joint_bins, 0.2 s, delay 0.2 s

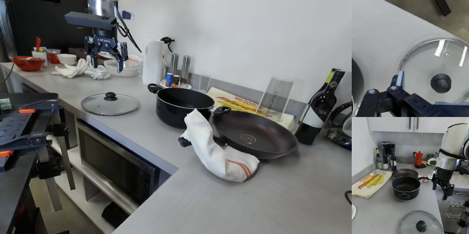R joints 29 -5 -7 -159 3 158 -36, 364 151 188, 2 5 -100, -82 57 1, 88. Camera 301 -519 342, 43 79 -43, 90 -42 13

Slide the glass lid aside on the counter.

133 144 133 138 126 131 130 255
